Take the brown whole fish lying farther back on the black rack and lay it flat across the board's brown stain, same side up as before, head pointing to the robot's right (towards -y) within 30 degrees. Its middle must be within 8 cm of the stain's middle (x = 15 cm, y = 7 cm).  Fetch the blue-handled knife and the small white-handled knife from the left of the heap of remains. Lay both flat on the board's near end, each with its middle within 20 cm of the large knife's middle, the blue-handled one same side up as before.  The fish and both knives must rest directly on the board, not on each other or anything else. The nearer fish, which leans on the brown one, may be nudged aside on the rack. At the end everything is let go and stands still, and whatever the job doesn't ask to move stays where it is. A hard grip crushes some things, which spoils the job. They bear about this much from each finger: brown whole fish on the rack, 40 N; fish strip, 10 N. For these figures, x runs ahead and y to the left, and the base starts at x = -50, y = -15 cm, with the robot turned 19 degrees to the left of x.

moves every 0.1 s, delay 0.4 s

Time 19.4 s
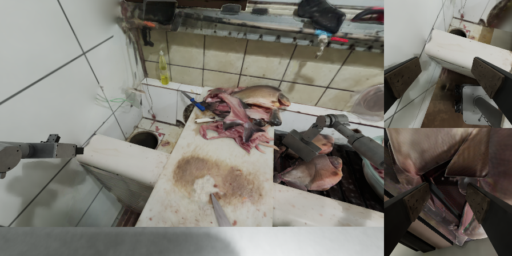C548 R635702373497600502557503418055e655603285 L387634338496583555600502503078e384624223 E500548

R502502496
R499502501
R496501506
R495501507
R495501507
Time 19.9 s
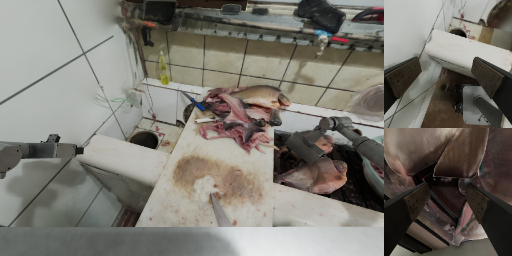C548 R637702370498600503556503418055e657603282 L387634338496583555600502503078e384624223 E500548

R497500504
R498500501
R500500500
hold
R504500499500499499500
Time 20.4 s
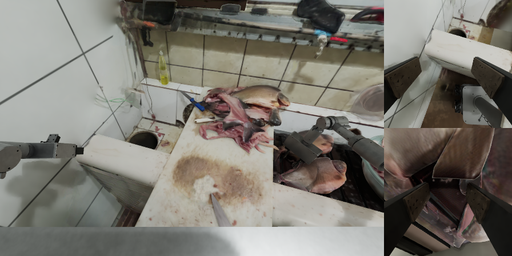C548 R636704370499600501556501417055e655603284 L387634338496583555600502503078e384624223 E500548

R508499498499498499500
R510499501
R511500504
R510500506
R507500507
R506500505500499499494
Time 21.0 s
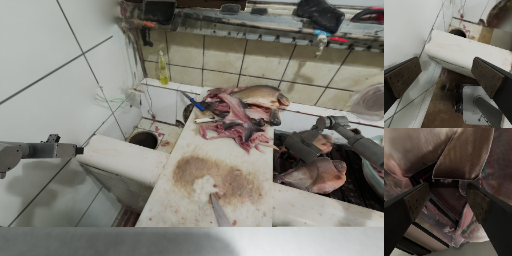C548 R637704371499600500558501418055e655603285 L387634338496583555600502503078e384624223 E500548

R504500503501498499494
R501500501501500500487
R500500499500500500487
R500500499500500500490
R500500500500500500491
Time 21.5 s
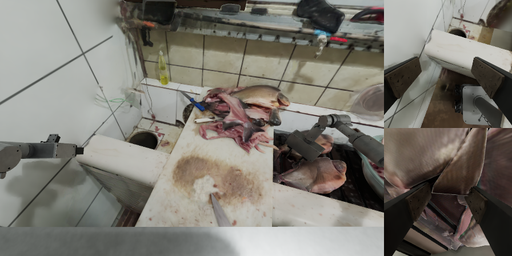C548 R641704373500600499557500418050e655602287 L387634338496583555600502503078e384624223 E500548

R500500501500500500492
R500500500500500500494
R500500500500500500494
R500500500500500500504
hold
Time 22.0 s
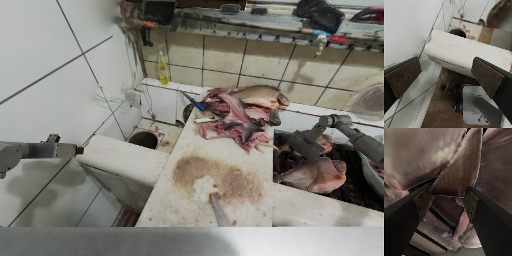C548 R642704372500600500557500418040e655602287 L387634338496583555600502503078e384624223 E500548

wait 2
R500492499498500500500
R500484500497500499500
R501481500496500499500
R501480499496500499500
R502475499496499498500
R503472499495499497500
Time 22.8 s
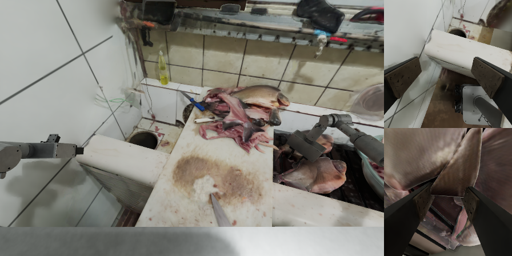C548 R642703372501600498558498419040e655601288 L387634338496583555600502503078e384624223 E500548

R503467499494499497500
R502462499493499496500
R502456499492499495500
R500451500492500494500
R500447500490497494500
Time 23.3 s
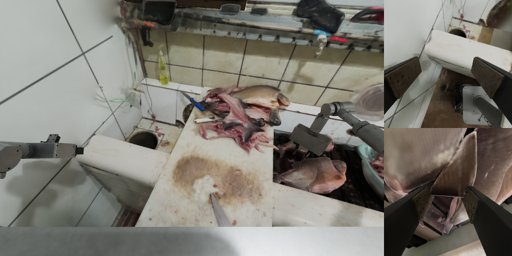C548 R644690371505599489561488422041e657597292 L387634338496583555600502503078e384624223 E500548

R500445498489494494500
R501445498488490494500
R501447498488488495500
R501452499486487497500
R502456499484486498500
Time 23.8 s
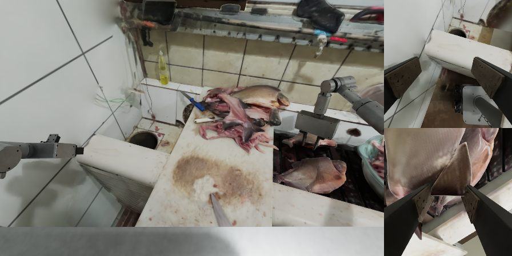C548 R644666370516595473563469429041e655588303 L387634338496583555600502503078e384624223 E500548

R500460501488493506500
R499463502491501513500
R498465503496507516500
R496467503502512515500
R496467503505516514500
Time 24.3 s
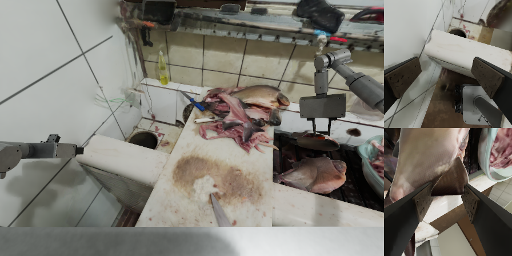C548 R644639368526584453577452458041e651577316 L387634338496583555600502503078e384624223 E500548

R497466503505518513500
R496469503505521511500
R494472504505522509500e511501489
R492477504504522506500e508505489
R490482503503523505500
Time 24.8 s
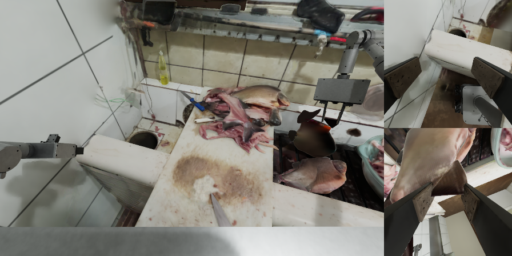C548 R643624370496588452577473443041e653571317 L387634338496583555600502503078e384624223 E500548

R488484501501523504500
R487484500500523504500
R483477497500522505500
R480471494499521507500
R473467486499515508500
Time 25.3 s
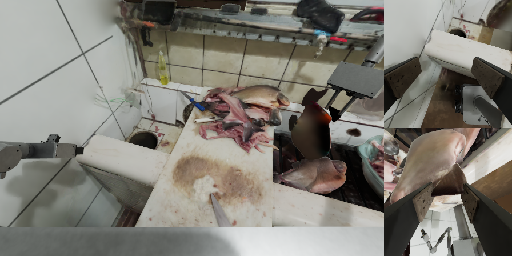C548 R638611372466588468544485411041e659573311 L387634338496583555600502503078e384624223 E500548

R467466479499510508500
R461472473500504508500
R459478471500500507500
R462487469500498506500
R464493468500497505500e496518488
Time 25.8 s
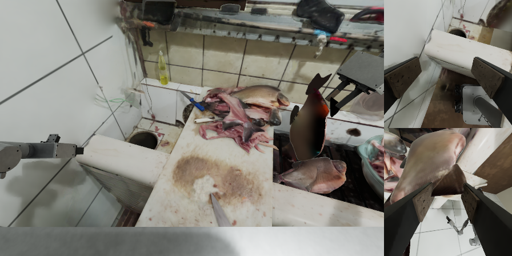C548 R628598368449584480513485402040e661578304 L387634338496583555600502503078e384624223 E500548

R466498468499497503500e498517486
R468500467499496503500
R468502467500496503500
R468502467500496503500
R468502468500496503500
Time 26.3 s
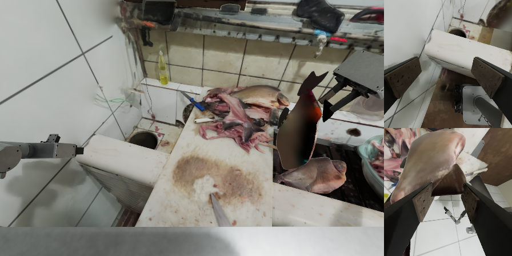C548 R606590350441578478515484402040e657590299 L387634338496583555600502503078e384624223 E500548

R468502468499497502500e493515489
R476502476500497502500e497509491
R484501483500497502500
R492500492
R497499497
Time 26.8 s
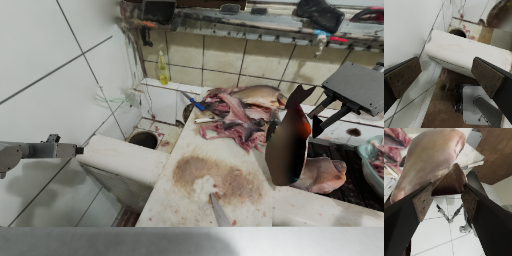C548 R591591335439575474520484403040e652598294 L387634338496583555600502503078e384624223 E500548

hold
hold
hold
hold
hold
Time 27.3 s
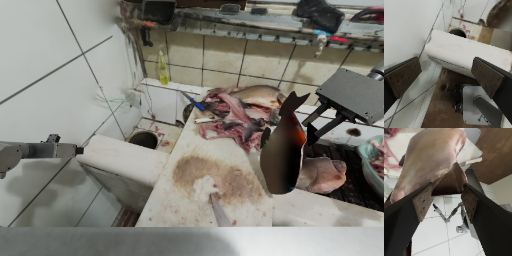C548 R586591329439574472523483404040e651601292 L387634338496583555600502503078e384624223 E500548

hold
R494507505497501499500
R488514509493501498500
R482517515492501498500
R477517518493501498500
R471513520494500497500
R468510521494500496500
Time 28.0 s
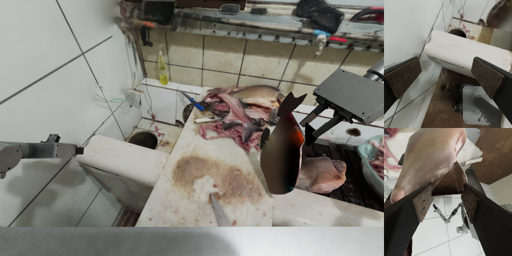C548 R584593330440574471523481404040e650601293 L387634338496583555600502503078e384624223 E500548

R465510521494499496500
R462511520494499495500
R457514520493500493500
R454517521493501491500
R450521518494502490500
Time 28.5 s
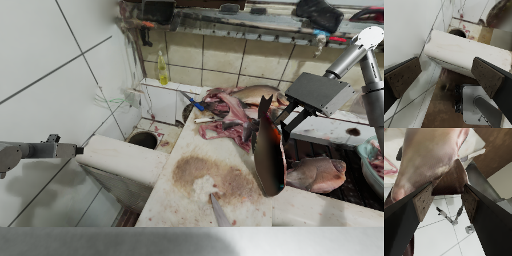C548 R570599340442572462519467408040e640600303 L387634338496583555600502503078e384624223 E500548

R448525514495502489500
R445530510496504488500
R442533506498505487500
R443537499502506487500
R446541495505507486500
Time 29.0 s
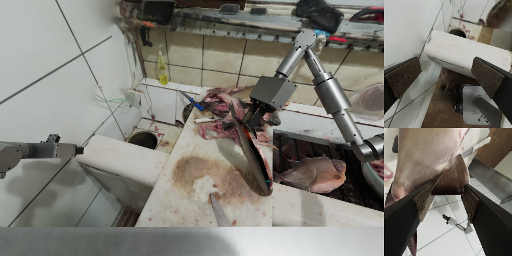C548 R547610350453576454509452413040e621597316 L387634338496583555600502503078e384624223 E500548

R451546491509506486500
R455549487512504486500e460516485
R462552487512503487500e461520479
R467554487512503488500
R473555489512502489500
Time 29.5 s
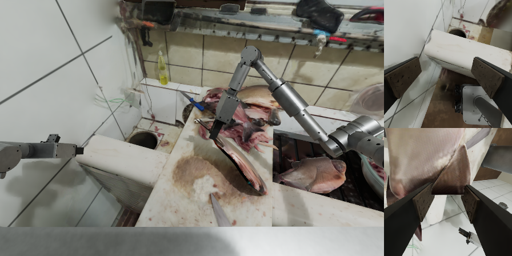C548 R515632350469588463484457411040e599598319 L387634338496583555600502503078e384624223 E500548

R479554492512502489500e472516475
R485546494510501491500e472516473
R488538493508501493500
R492531496506501494500
R496525498505500494500
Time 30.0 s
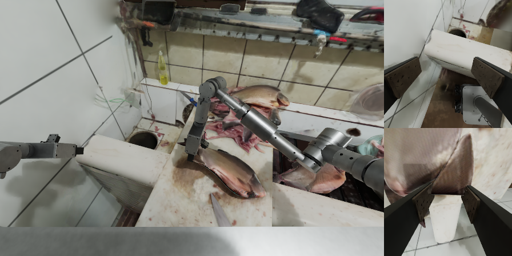C548 R500657345487598484473481406041e585604311 L387634338496583555600502503078e384624223 E500548

R498521499504500495500e483508481
R499519499504500496500e482509477
R499511497502500498514
R500503499500501499513
R500501500500501500505
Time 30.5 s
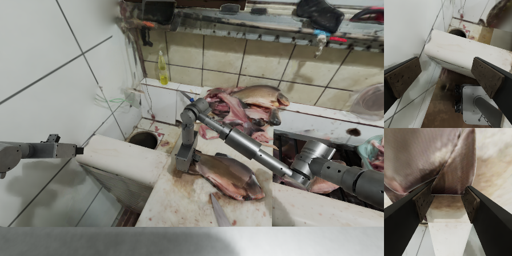C548 R496675344499600497470497405041e576609303 L387634338496583555600502503078e384624223 E500548

hold
hold
hold
hold
hold
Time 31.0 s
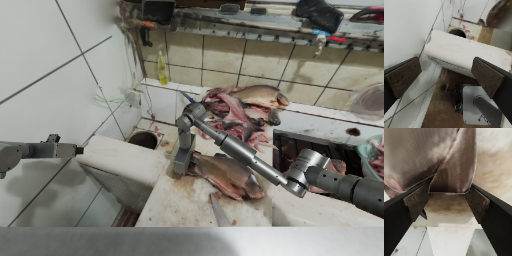C548 R495678344501600500471500404054e572611298 L387634338496583555600502503078e384624223 E500548

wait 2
R500490500
R500480500
R504465501
R508453502e492498496
R531458507500492500500e507506493
R552469507499485500500
R557480510500487500500
R552486510500489500500
R537491506500492500500
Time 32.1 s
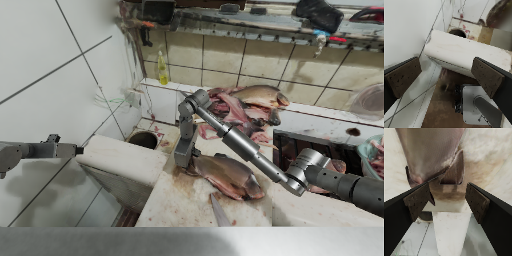C548 R499659344499600500477500403054e574610299 L386634338496583555600502504078e384624223 E500548

R525495504500495500500
R512498502
R503499501
hold
hold
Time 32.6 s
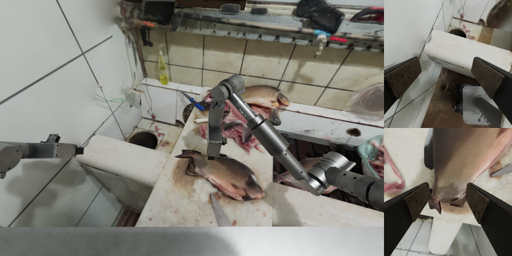C548 R522652349500600500494500400054e588613300 L387634338496583555600502503078e384624223 E500548

hold
B500499494
B500498489
B500497485
B500497481
B500497480
B500497479
B500496479
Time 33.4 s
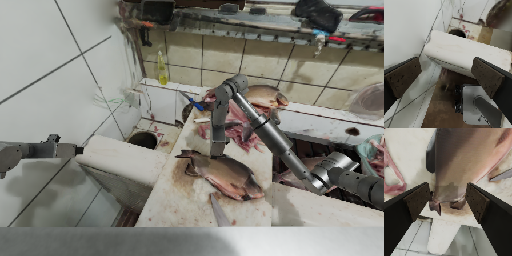C548 R524652349500600500495500400054e590614300 L387634338496583555600502503078e384624223 E500548

B500496479
B501496479
B501496480
B501497480
B500497480
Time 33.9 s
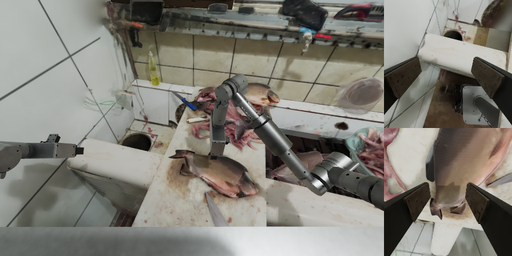C548 R527653349500600500494500400054e592615299 L390635339497583555600502502078e386625224 E500548

B500497479
B500496479
B500496479
B500496479
B500496479
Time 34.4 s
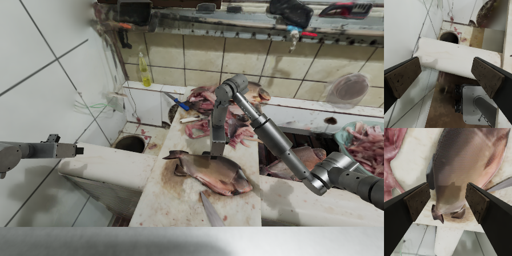C548 R523650348500600500494500400054e589612298 L386632338497583555600502502078e383622223 E500548

B500497479
B501497480
B501497480
B501496480
B500496479
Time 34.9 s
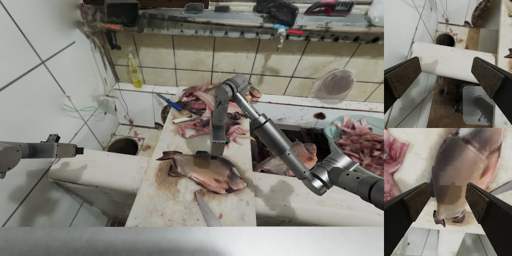C548 R519652350500600500494500400054e584614301 L382634340497583555600502502078e378624225 E500548

B500496479
B500497479
B500497479
B500497480
B500496480
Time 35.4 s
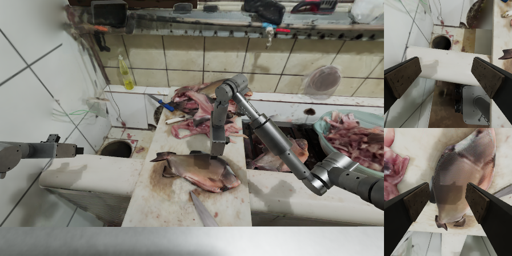C548 R520652350500600500494500400054e585614300 L383634341497583555600502502078e378624226 E500548

B500496480
B500496479
B500497479
B500497479
B500497479
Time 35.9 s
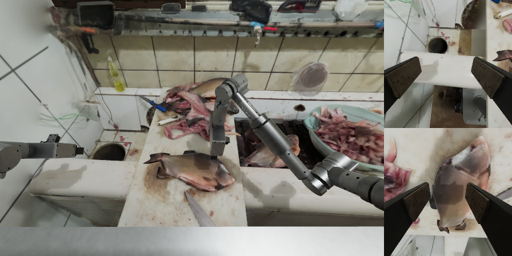C548 R522651347500600500494500400054e587613297 L385633337497583555600502502078e381623222 E500548

B500497480
B500496480
B500496479
B500496479
B500497479
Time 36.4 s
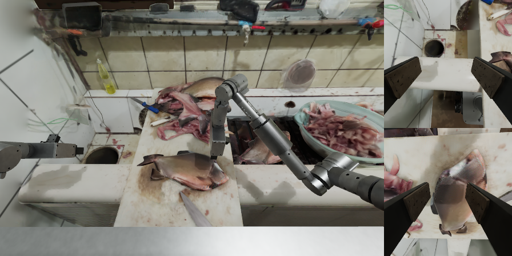C548 R525651349500600500495500400054e591613300 L388633339496583555600502503078e385623224 E500548

B500497479
B499497480
B499496480
B499496480
B499496479
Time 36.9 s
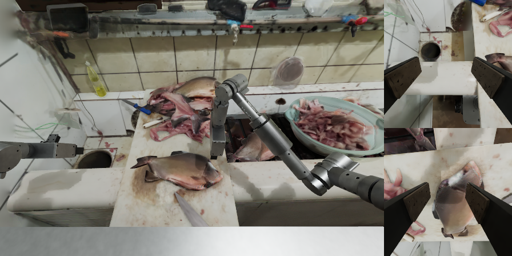C548 R522648351500600500495500400054e587610302 L385630341496583555600502503078e382620226 E500548

B499497479
B499497479
B499497479
B499496479
B499496480
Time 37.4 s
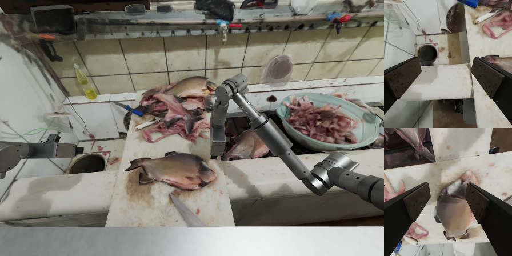C548 R528650349500600500494500400054e593611299 L391631340497583555600502502078e387622225 E500548

B499496480
B499497480
B499497479
B499497479
B499496479
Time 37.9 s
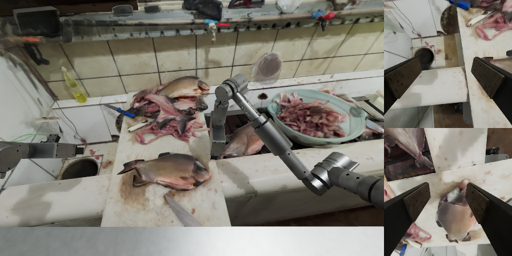C548 R527650349500600500495500400054e593611300 L390631339497583555600502503078e387622224 E500548

B499496479
B499496479
B499497479
B499497480
B499497480
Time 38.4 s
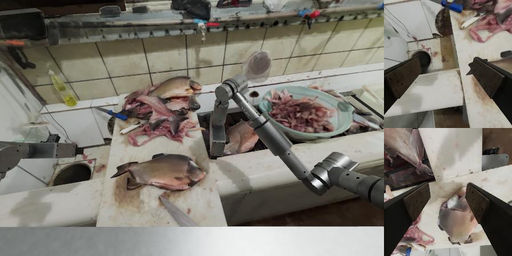C548 R526651348500600500494500400054e591613298 L388633339497583555600502502078e384623224 E500548

B499496480
B500496480
B500496479
B499496479
B499497485
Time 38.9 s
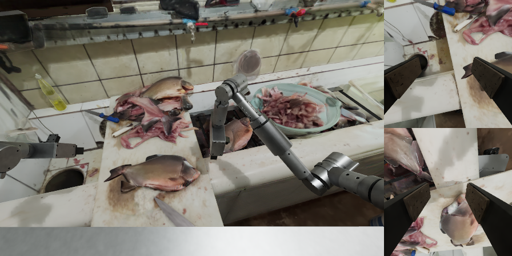C549 R522652350500600500495500400054e588613301 L385633339496583555600502503078e382624224 E500548

B499498491
B499499495
hold
hold
hold
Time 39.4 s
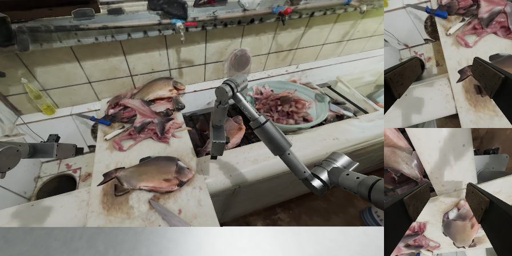C548 R522653349500600500494500400054e587615300 L385635340497583555600502502078e381626225 E500548

hold
L498503508500497500476
L497506516500493499476
L495511531499487499492
L492515543499482499500
L491517555499478498500
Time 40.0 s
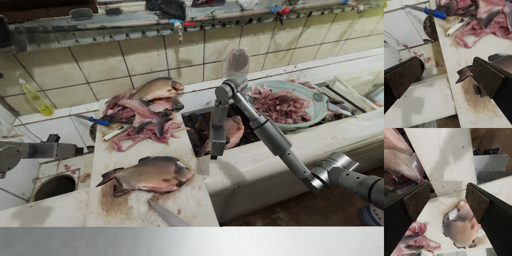C548 R522653349500600500494500400054e587615300 L384635340496583555600502503070e381626226 E500548

L490520562499474498500
L491520566499473498500
L491520565499474498500
L490519565499474498500
L490519566499474498500
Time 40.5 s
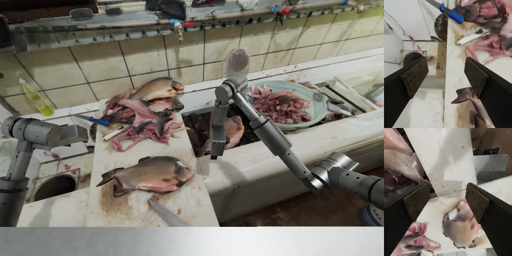C548 R522653349500600500494500400054e587615300 L379644360481585549593501536055e386630248 E500548

L490518566499474498500
L490517565499474498500
L492513557499478499500
L493510548499482499500
L495506533500487499500
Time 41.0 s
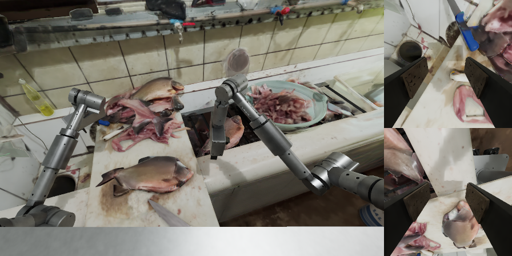C548 R522653349500600500494500400054e587615300 L372660395462588528560500580055e394622287 E500548

L497502522500492499500
L499500511501497500500
L500498504
hold
hold
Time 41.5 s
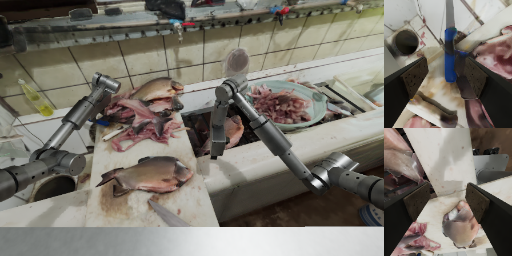C548 R522653349500600500494500400054e587615300 L368666416457589514532501595055e396606313 E500548

hold
L496509500499501500491
L491518500499502500491
L492522500
L492523500
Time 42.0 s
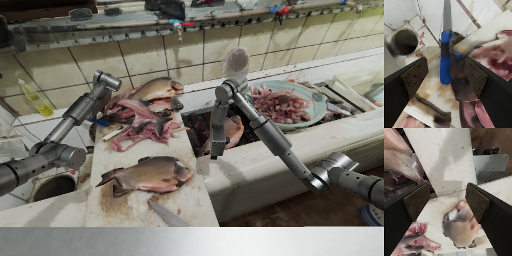C548 R522653349500600500494500400054e587615300 L368665418457589515532500595055e396603316 E500548

L496522500
L498519500
L500510500500501500468
L500502500500501500468
L500500500500500500486
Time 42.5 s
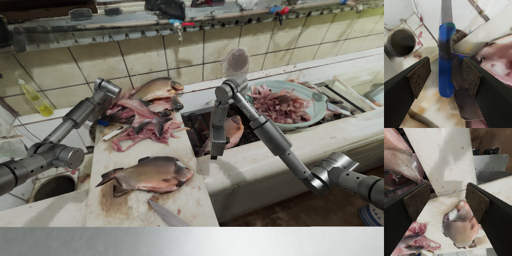C548 R522653349500600500494500400054e587615300 L365676418457589515534501594047e395604316 E500548

L500500500500500500487
L500500500500500500487
L500500500500500500487
hold
hold
